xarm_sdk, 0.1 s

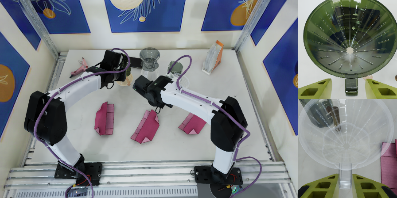R 322 -95 160, 58 -38 -72, -54 -84 2, 13. L 449 162 153, 69 -4 -72, -6 -100 0, 37. Camera -124 -14 851, 52 2 -86, 3 -100 -1
right.set_servo_cartesian([322.2, -94.8, 159.6, 178.6, -44.2, -31.5])
right.set_gripper_position(120)
left.set_servo_cartesian([448.6, 162.4, 152.6, -179.8, -43.7, -3.9])
left.set_gripper_position(335)

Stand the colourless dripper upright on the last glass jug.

right.set_servo_cartesian([340.7, -98.4, 180.6, 179.1, -44.0, -27.5])
right.set_gripper_position(0)
left.set_servo_cartesian([425.8, 165.2, 161.5, -179.8, -43.2, -3.8])
left.set_gripper_position(433)
